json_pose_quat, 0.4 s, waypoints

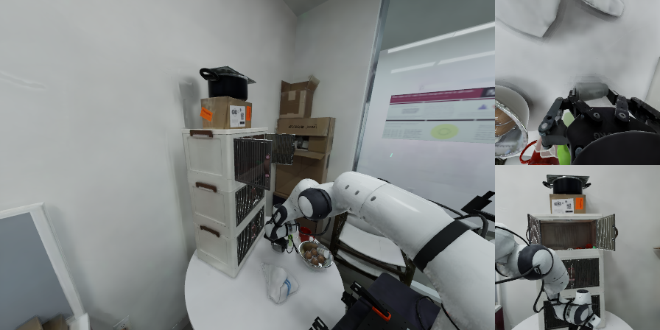R 662 -163 21, 3 -7 -100, 91 42 0, 73. Camera 71 404 831, 84 -48 -26, -50 -87 -2
{"arm": {"position": [0.662, -0.163, 0.021], "rotation": [0.029, 0.538, 0.842, -0.020], "gripper": 0.073}}

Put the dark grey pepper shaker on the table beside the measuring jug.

{"arm": {"position": [0.662, -0.165, 0.021], "rotation": [0.029, 0.538, 0.842, -0.022], "gripper": 0.033}}
